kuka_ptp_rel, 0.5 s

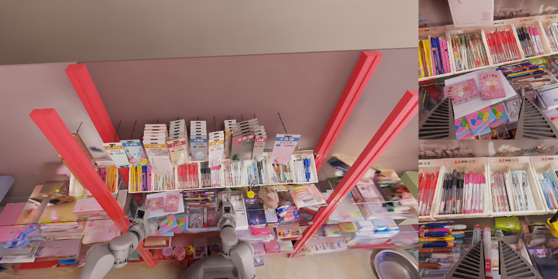R joints -78 10 -30 -134 13 -68 -45, 552 -41 280, 85 -3 -52, -4 -100 -1, 24. L joints 107 63 -55 -140 -110 64 32, 460 301 377, 72 -20 -67, -27 -96 0, 118. Camera -50 49 1421, 69 -2 -72, -5 -100 -2

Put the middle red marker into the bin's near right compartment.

R: PTP_REL {A1 -0.54, A2 -0.89, A3 0.72, A4 -0.37, A5 0.09, A6 0.52, A7 0.92}
R: GRIP(26.2)
L: GRIP(118.6)
